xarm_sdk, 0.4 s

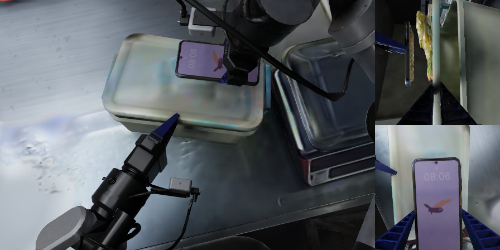R 455 -162 280, 10 32 -94, 94 -35 -2, 81. L 379 -48 212, 65 -74 -16, -17 6 -98, 12. Camera 176 -25 914, 26 -6 -96, -22 -97 0
right.set_servo_cartesian([455.1, -162.4, 280.3, -179.0, -19.4, 69.1])
right.set_gripper_position(669)
left.set_servo_cartesian([379.4, -48.5, 211.7, -99.2, -5.2, -137.6])
left.set_gripper_position(103)

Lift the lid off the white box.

right.set_servo_cartesian([455.0, -162.4, 280.2, -179.0, -19.4, 69.1])
right.set_gripper_position(583)
left.set_servo_cartesian([378.5, -49.5, 231.6, -99.1, -4.9, -137.9])
left.set_gripper_position(0)
